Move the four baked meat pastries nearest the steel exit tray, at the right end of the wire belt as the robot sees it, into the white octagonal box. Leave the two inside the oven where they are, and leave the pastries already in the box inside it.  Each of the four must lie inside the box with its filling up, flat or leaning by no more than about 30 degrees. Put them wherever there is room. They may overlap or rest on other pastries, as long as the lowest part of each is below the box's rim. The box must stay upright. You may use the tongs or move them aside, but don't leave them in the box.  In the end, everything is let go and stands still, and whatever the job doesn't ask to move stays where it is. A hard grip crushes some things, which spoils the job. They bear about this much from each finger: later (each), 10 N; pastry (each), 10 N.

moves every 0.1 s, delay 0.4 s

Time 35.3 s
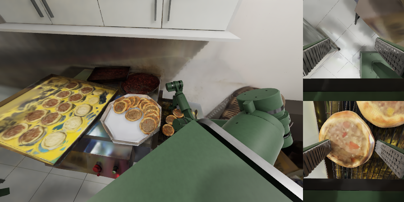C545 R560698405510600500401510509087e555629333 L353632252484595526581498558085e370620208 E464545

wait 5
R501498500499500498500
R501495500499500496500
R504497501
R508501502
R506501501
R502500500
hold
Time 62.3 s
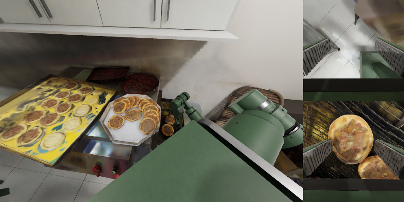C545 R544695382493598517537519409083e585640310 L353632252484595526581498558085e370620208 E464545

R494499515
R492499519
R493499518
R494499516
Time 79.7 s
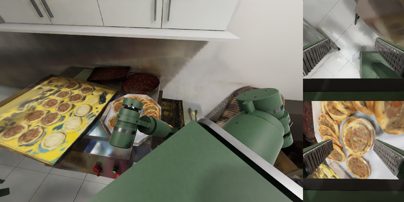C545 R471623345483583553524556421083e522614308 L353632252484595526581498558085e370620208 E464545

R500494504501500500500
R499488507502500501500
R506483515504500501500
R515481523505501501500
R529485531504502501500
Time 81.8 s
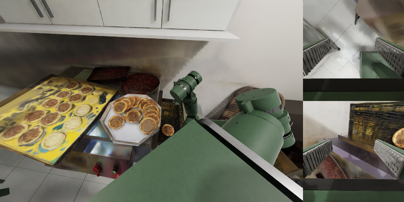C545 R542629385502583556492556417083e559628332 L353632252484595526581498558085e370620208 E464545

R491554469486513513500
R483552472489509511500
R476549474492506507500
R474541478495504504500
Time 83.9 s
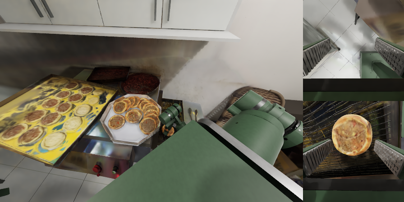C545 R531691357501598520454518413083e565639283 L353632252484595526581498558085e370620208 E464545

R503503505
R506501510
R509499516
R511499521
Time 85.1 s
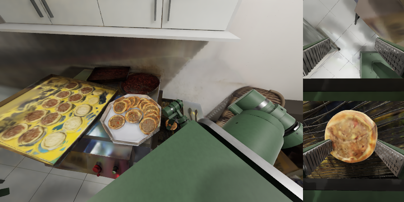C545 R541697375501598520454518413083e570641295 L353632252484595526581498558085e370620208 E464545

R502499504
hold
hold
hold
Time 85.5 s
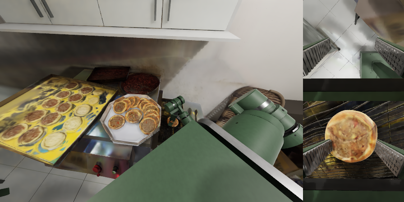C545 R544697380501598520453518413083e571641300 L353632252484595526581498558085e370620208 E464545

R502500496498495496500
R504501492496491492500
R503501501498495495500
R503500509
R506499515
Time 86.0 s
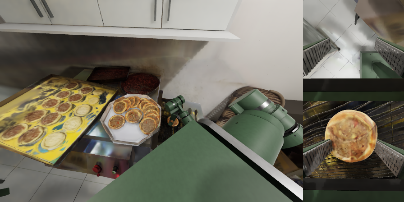C545 R545697380503598518457518412083e571641302 L353632252484595526581498558085e370620208 E464545

R509499519
R510499522
R510500524
R510499525
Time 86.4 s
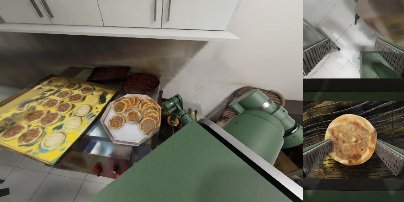C545 R547697382507598517462518409083e571640307 L353632252484595526581498558085e370620208 E464545

R511499524
R511499524
R510499524
R509499521
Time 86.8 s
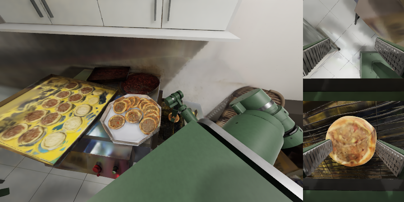C545 R551697393507598517462518409083e572639314 L353632252484595526581498558085e370620208 E464545

R507499517
R505499511
R503499507
R499499500500506500500
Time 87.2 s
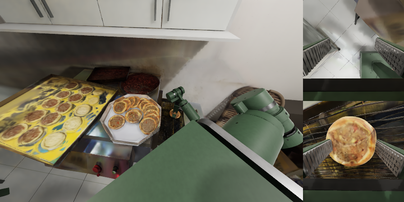C545 R556697403507598517462518409083e574637322 L353632252484595526581498558085e370620208 E464545

R496499493500512500500
R493499494500523500500
R492499498500534500500
R492500502500536500500
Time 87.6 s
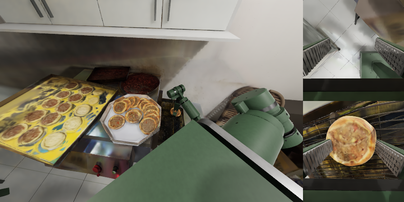C545 R557697406508598517458518411084e572635325 L353632252484595526581498558085e370620208 E464545

R494500504500536500500
R496499505500535501500
R497499506500535501500
R498499506500536500500
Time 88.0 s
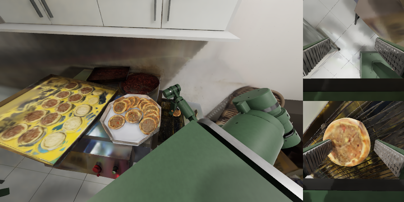C545 R555697404515598511422519440084e563633327 L353632252484595526581498558085e370620208 E464545

R498500506500536500500
R502500503500519500500
R506499500
R512500499
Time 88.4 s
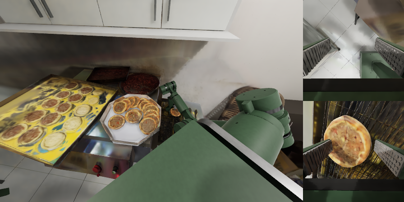C545 R554697407518598502402518492084e556628333 L353632252484595526581498558085e370620208 E464545

R516500499
R514500499
R513500498
R509500499
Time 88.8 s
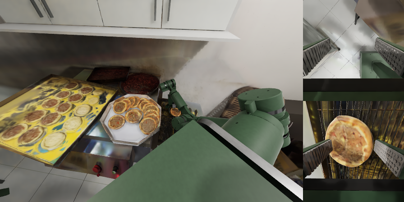C545 R556697407518598499402518508084e554626337 L353632252484595526581498558085e370620208 E464545

R506500499
R502501499500500502500
R498502500500500503500
R498503500500500505500
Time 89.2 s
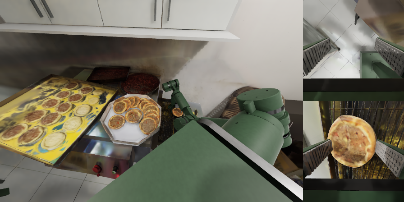C545 R561697407518598499402518509084e557627336 L353632252484595526581498558085e370620208 E464545

R499505500501500507500
R500503500501500504500
hold
hold
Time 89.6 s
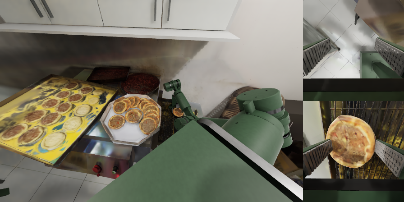C545 R561698407513599499401513508084e558628336 L353632252484595526581498558085e370620208 E464545

hold
R501499500
R502497501
R504497502
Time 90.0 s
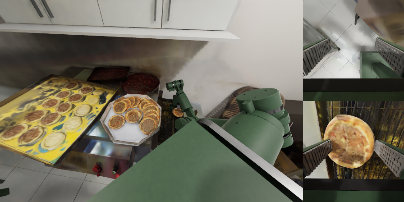C545 R561698407509600500401509509084e559629335 L353632252484595526581498558085e370620208 E464545

R505499502
R504500502
R504500502
R502500501
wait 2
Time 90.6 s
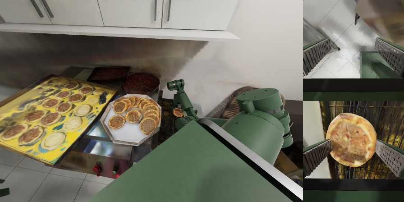C545 R563698407509600499401509508084e560629336 L353632252484595526581498558085e370620208 E464545

hold
R500501500500500498500
R499502500499501497500
R500500500
R502499500
R501499500501500503500
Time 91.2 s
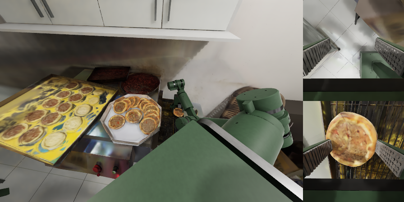C545 R563698408511599500401511508085e560628336 L353632252484595526581498558085e370620208 E464545

R500498500501500505500
R500496499500500506500
R500495500500500507500
R502492500500500502500
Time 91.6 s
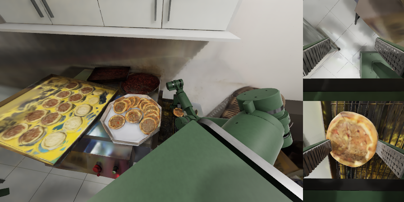C545 R563698408510600499401510509086e560628336 L353632252484595526581498558085e370620208 E464545

R503489499500500496500
R503487500500500488500
R503485500499500482500
R503484500498500482500
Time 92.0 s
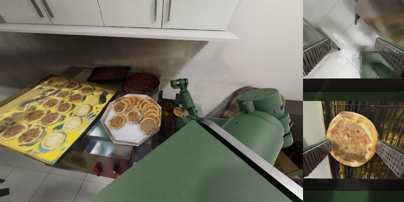C545 R564696407503600499400503509086e561628337 L353632252484595526581498558085e370620208 E464545

R503483500498500482500
R504481502496494482500
R506480504494488483500
R508482505493487486500
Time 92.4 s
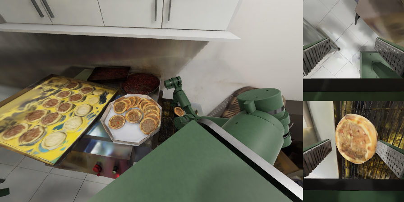C545 R565689407526597498404526509086e556625339 L353632252484595526581498558085e370620208 E464545

R508484505491487489500
R508487495505509492500
R507490486520530494500
R506496492508513497500
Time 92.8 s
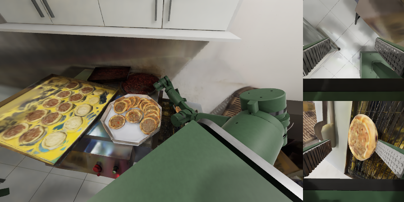C545 R568681409550587496413549492086e552620343 L353632252484595526581498558085e370620208 E464545

R506499501495493500500
R504499502496494501500
hold
hold
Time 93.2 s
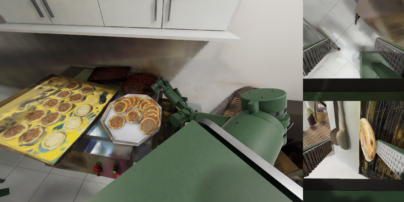C545 R572677406557582495419557513086e550619343 L353632252484595526581498558085e370620208 E464545

hold
hold
R497500500500500500479
R494500500500500501479
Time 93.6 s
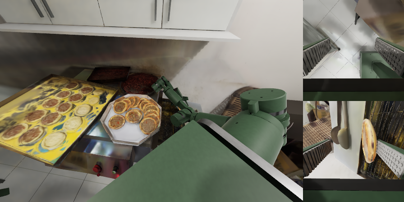C545 R573677406557582495418557507086e551619343 L353632252484595526581498558085e370620208 E464545

R493501500501500501466
R493502500501500501484
R495504500500500501472
R497506500500501501483
R498508500500501501480
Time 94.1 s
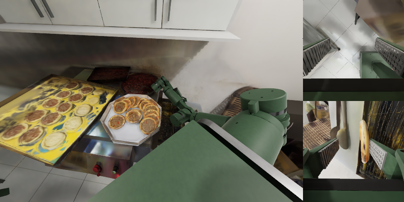C545 R571677406556583496418556507054e551619343 L353632252484595526581498558085e370620208 E464545

R498509500500500501495
R499507499
R499504499
hold
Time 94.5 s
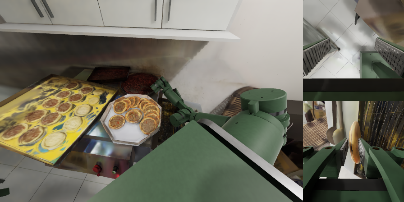C545 R569680407555583495417555508021e550619343 L353632252484595526581498558085e370620208 E464545

hold
R499499500500500500493
R499498500500500500493
R499498500500500501495
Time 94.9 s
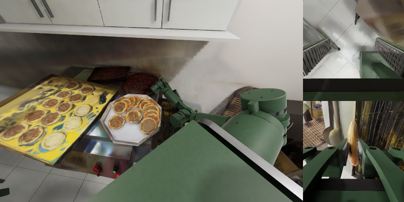C545 R569682406555584495417555508016e550619343 L353632252484595526581498558085e370620208 E464545

hold
hold
hold
hold
